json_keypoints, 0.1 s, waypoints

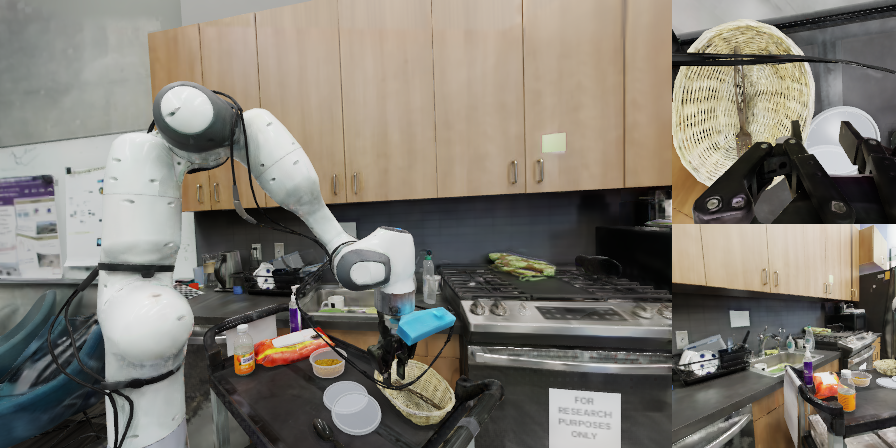R 388 -276 114, 4 6 -100, -93 37 -2, 41. Camera -176 -538 495, 81 58 -4, 58 -81 -5
{"arm": {"points": [383.5, -283.0, 233.4, 416.8, -287.2, 114.2, 360.0, -264.6, 113.2]}}

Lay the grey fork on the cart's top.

{"arm": {"points": [456.4, -296.5, 218.8, 484.8, -306.5, 98.8, 429.3, -281.8, 99.0]}}
